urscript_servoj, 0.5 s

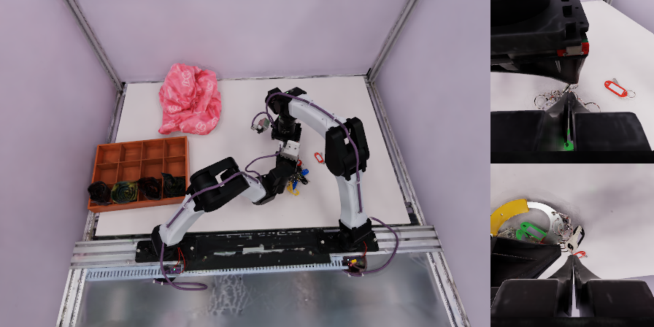R joints 27 125 104 -73 5 -43, 356 -164 65, -1 -9 -100, 94 -34 2, 2. L joints -64 131 66 59 -37 -10, 330 -154 56, 89 -45 -10, -44 -89 10, 2. Camera -177 47 947, 47 -2 -89, -5 -100 0
servoj([0.4759, 2.1760, 1.8190, -1.2732, 0.0827, -0.7460]) # right
rq_move(248) # right
servoj([-1.1192, 2.2906, 1.1450, 1.0240, -0.6517, -0.1735]) # left
rq_move(250) # left

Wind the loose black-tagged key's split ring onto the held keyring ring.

servoj([0.4779, 2.1992, 1.8257, -1.2809, 0.0689, -0.7381]) # right
rq_move(255) # right
servoj([-1.1358, 2.2969, 1.1981, 0.9464, -0.7397, 0.0925]) # left
rq_move(255) # left
